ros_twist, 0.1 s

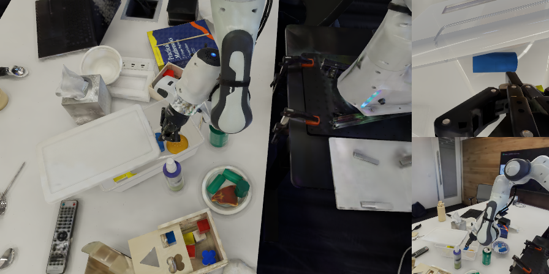R 577 144 67, 42 22 -88, -37 93 5, 0. Camera 410 547 894, 3 -45 -89, -100 -8 0

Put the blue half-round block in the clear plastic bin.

twist: {linear: {x: -0.100, y: -0.074, z: 0.151}, angular: {x: 0.03, y: 0.52, z: -0.07}}
gripper: {position: 0.040}
